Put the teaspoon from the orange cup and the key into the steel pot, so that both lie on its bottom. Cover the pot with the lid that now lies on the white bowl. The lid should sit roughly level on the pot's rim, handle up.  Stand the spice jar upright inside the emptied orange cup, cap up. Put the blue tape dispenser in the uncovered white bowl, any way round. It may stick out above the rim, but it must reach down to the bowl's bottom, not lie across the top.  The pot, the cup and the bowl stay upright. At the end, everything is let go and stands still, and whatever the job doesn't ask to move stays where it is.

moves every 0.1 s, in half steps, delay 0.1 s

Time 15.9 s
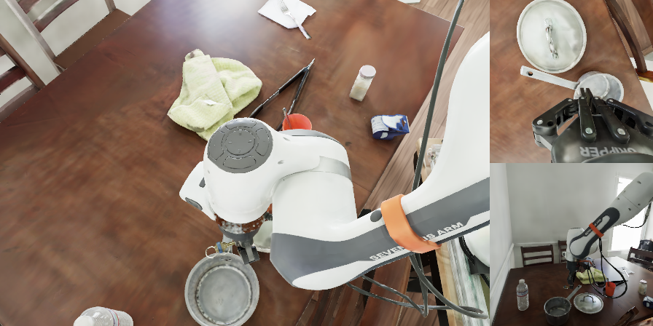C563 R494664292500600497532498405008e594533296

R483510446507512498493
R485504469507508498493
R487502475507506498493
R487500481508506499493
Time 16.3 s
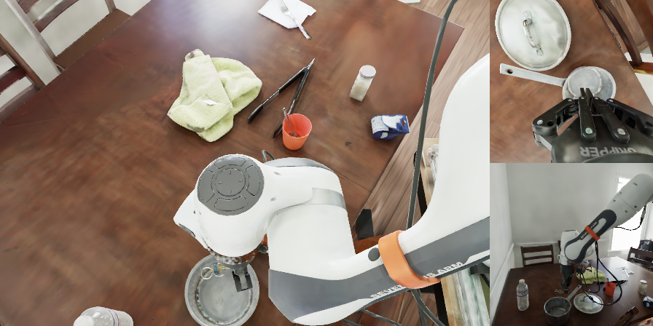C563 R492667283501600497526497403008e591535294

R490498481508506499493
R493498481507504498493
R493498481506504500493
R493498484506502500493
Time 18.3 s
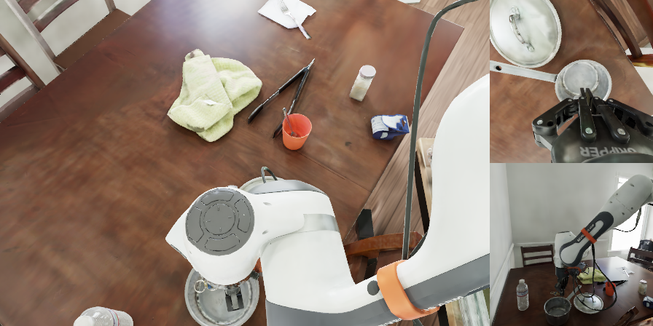C563 R490668277500600500521500402008e589537291

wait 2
R500522494
R495544490
R492570485
R486590483
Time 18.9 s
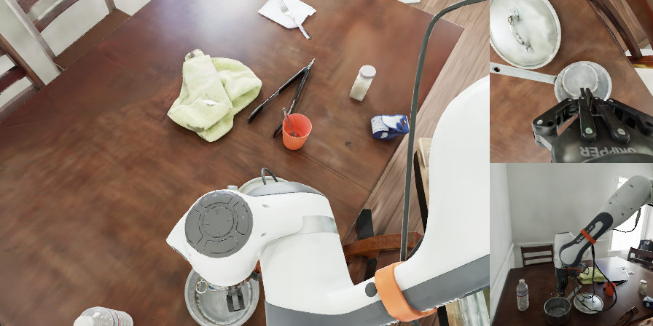C563 R491670276502600501521500402008e588538290

R480600483
R479604485
R481598489
R481586492
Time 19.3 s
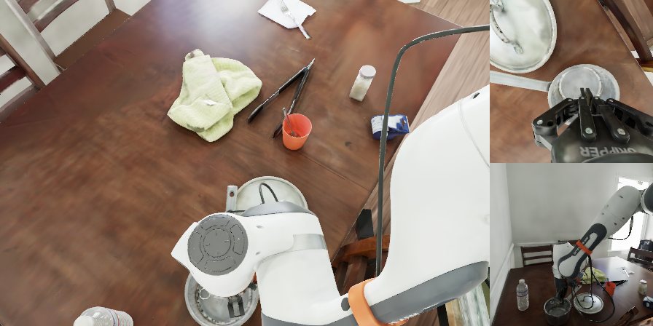C563 R491683275503600501522501402008e581544289

R484570491
R484544491498502506493
R485536490498502506493
R487530491496502505493
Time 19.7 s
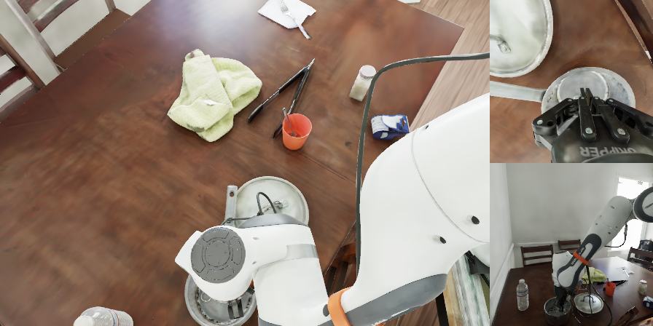C563 R490693275503600502522501402008e576550287

R488530492496502505493
R488530492496502505493
R489528491496502505493
R489522491496502505493
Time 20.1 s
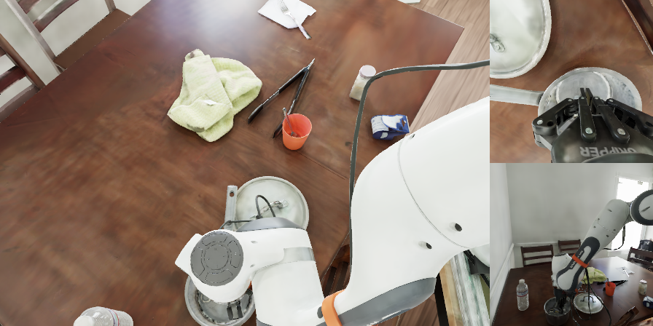C563 R490696275503600502522501402008e574552287

R492520493496502505493
R495520493496502507493
R497522495496502507493
R498518493496502505493
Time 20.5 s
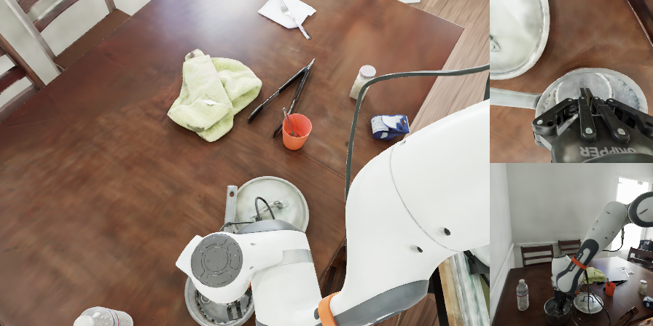C563 R490699275503600502522501402008e573553287

R500514494496502505493
R498508493496502505514
R495506493496502505511
R495504493496502505510
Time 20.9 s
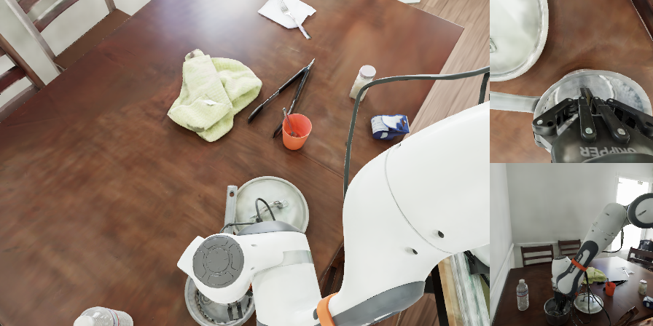C563 R490700275503600502522501402012e572554287

R495504493496502505500
R497504495496502505500
R501504498
R504504501
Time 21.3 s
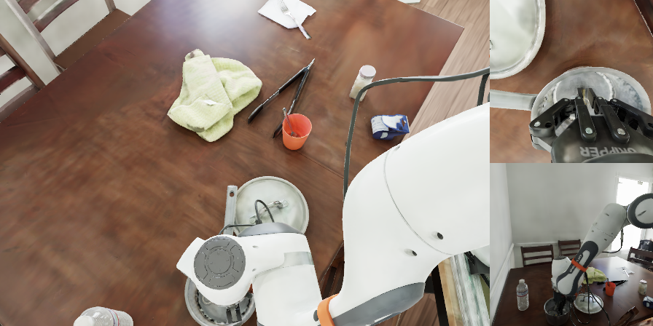C563 R489700274501600501522501402018e572554287

R506502502
R506500502
R506498500
R504496498
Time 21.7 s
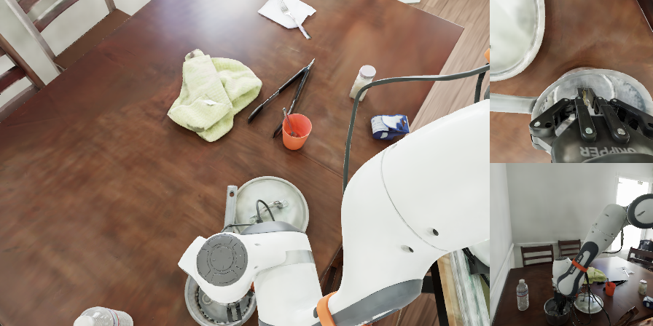C563 R489701274501600501521500402018e572554287

R503496497
R501496498
R501496498
R502496501
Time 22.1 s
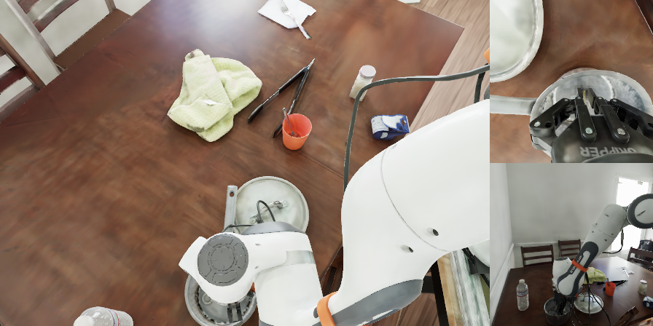C563 R489701274501600500521500402018e572554287

R502496501
R502496501
R502496501
R502496501
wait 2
R502468501
R502436501
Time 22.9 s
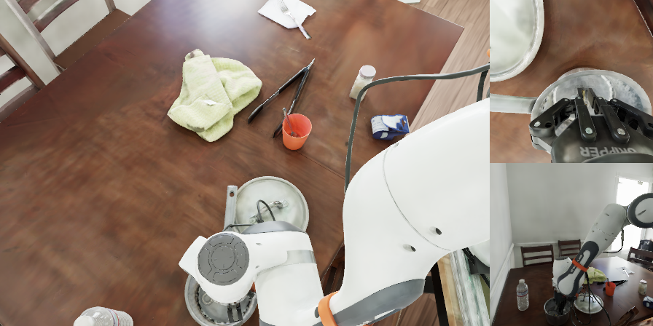C563 R489701274500600500521500402018e573553287

R502392501
R506360502
R514346517501510496522
R523346535501520496522
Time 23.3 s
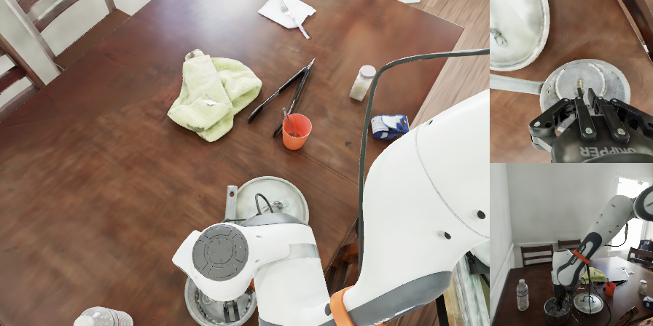C563 R487687273499600499521500402020e578547289

R531380559501526496519
R538416575501528496510
R542454586502528494500
R541480591502528494500
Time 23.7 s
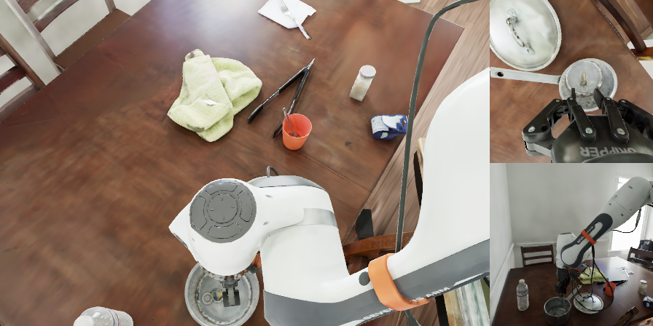C563 R490669281499600499512499401040e589537292

R540494592501528496500
R535496591501528496500
R532496591501528498500
R528492590501526498500
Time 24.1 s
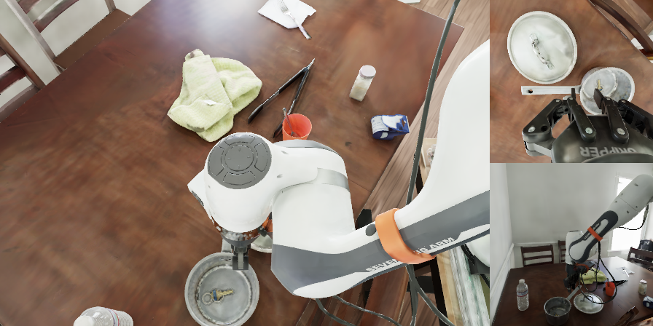C563 R495667295501600500500500400040e593534295

R527492589502526501500
R524492589502526501500
R522492588502526501500
R521492589502528501500
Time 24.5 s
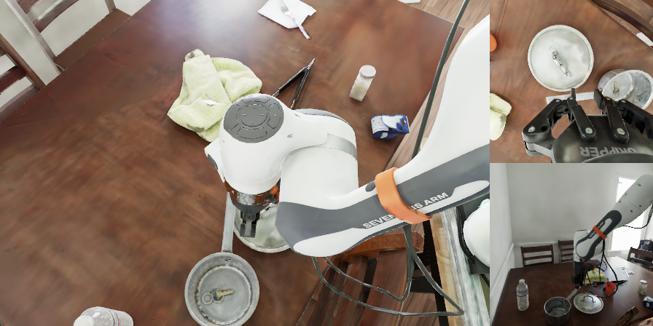C563 R500667308502600500489500401040e596533299

R519492588502528501500
R520492591502528504500
R520492591502526504500
R520492591503526503500
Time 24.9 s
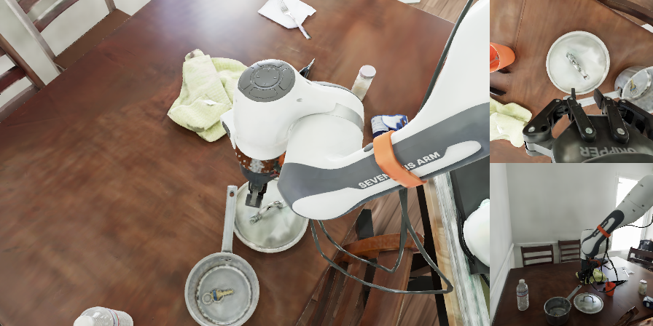C563 R504667322502600499477500403040e598531302

R520492591502526501500
R517492591502526501500
R517492591502526501500
R518492592502526501500
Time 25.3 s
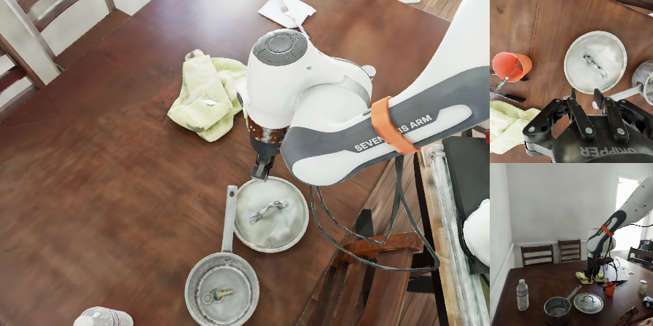C563 R509666335501600499466500406040e599531305

R518492592502526501500
R518492592502526501500
R518492592502524501500
R517494594502524501500
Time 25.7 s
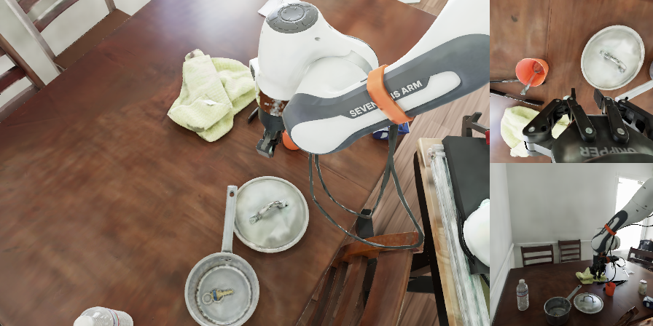C563 R513666349501600499455500411040e600531308

R516494595502524501500
R514494597501524498500
R512494600501522498500
R509496600501522498500
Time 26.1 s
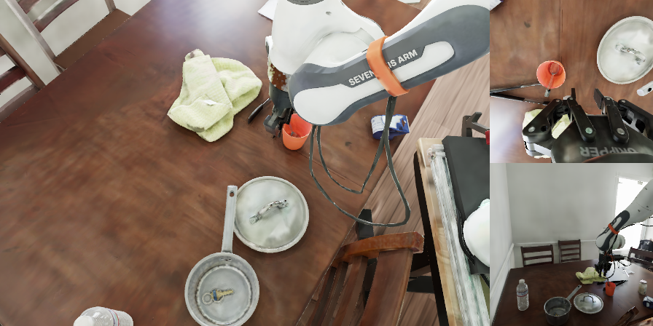C563 R518665361500600499445499417040e601531311

R499500575501516498500
R498508570501514496500
R495512564501512496500
R495514564501512496500
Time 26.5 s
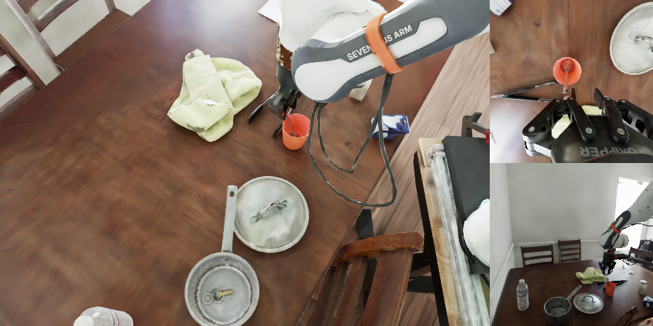C563 R521664371499600500438499422040e601531313

R493512554501510496500
R491518547501508496500
R489522538501504496500
R487524534
